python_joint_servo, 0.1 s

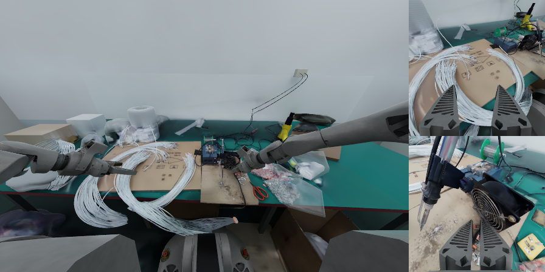R joints 44 -59 -149 -110 90 -12 -3, 429 -175 33, 47 39 -79, 67 -74 3, 21. L joints 96 54 -43 -119 -25 59 -57, 333 420 144, 61 -36 -71, -50 -87 0, 119. Base. Camera -129 24 586, 88 -2 -47, -2 -100 1
right.servo_j([0.759, -1.032, -2.604, -1.918, 1.566, -0.212, -0.060])
right.gripper.move(0.021)
left.servo_j([1.676, 0.934, -0.752, -2.071, -0.435, 1.033, -0.990])
left.gripper.move(0.119)
base.move(0.000, 0.000, 0.000)

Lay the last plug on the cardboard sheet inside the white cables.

right.servo_j([0.754, -1.031, -2.602, -1.913, 1.566, -0.209, -0.061])
